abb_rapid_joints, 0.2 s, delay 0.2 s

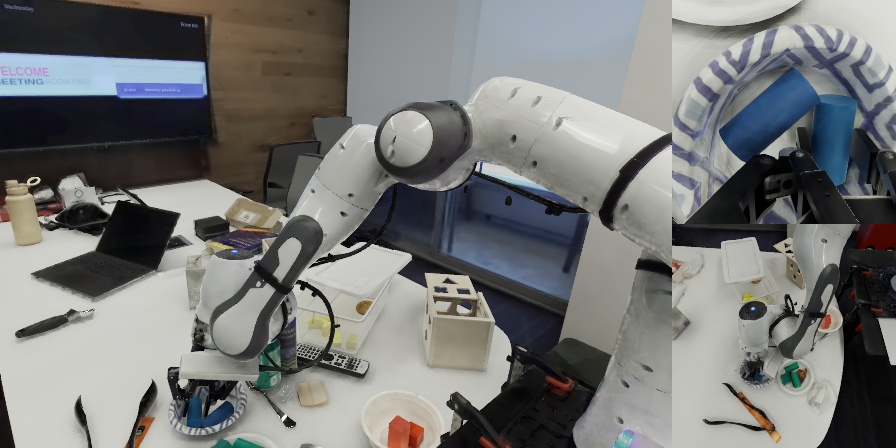R joints 12 71 17 -85 -15 164 52, 622 357 23, 10 25 -96, 36 89 27, 36. Camera -38 571 649, 71 -62 -33, -65 -76 2
MoveAbsJ [11.8,70.7,16.8,-84.5,-15.4,163.6,51.6], vmax, fine, tool0;
g_MoveTo 36.2;

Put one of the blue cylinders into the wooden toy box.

MoveAbsJ [11.8,70.7,16.8,-84.5,-15.4,163.6,51.5], vmax, fine, tool0;
g_MoveTo 0.1;
